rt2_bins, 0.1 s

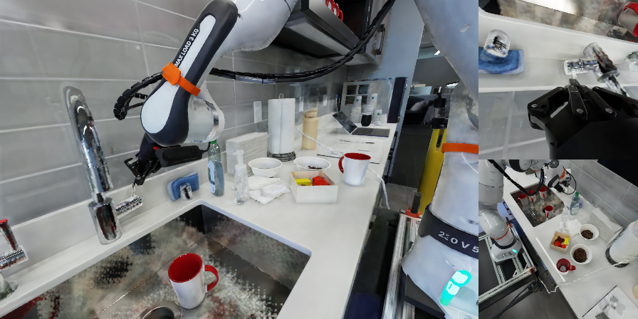R 672 273 131, 50 29 -82, -27 95 17, 0. Camera 106 452 354, 64 -70 -32, -74 -67 -5

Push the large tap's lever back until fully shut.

0 125 130 125 128 128 129 255
